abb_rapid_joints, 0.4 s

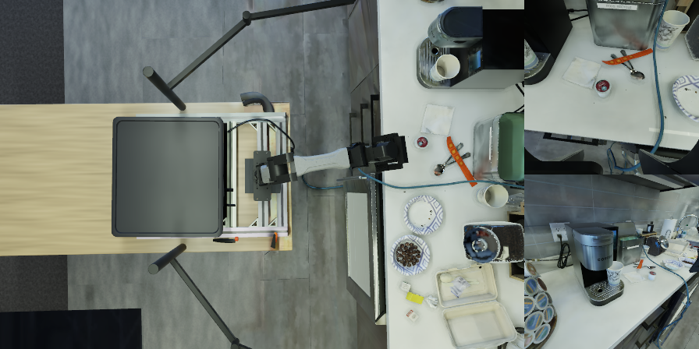R joints 10 97 85 -29 1 2, 451 75 156, 74 11 -67, 13 -99 -1, 74. Camera -5 -51 1995, 0 3 -100, 100 -1 0
MoveAbsJ [9.6,97.0,84.7,-29.4,1.1,1.7], vmax, fine, tool0;
g_MoveTo 73.8;

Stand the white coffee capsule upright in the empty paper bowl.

MoveAbsJ [11.3,117.7,95.4,-16.0,0.1,0.3], vmax, fine, tool0;
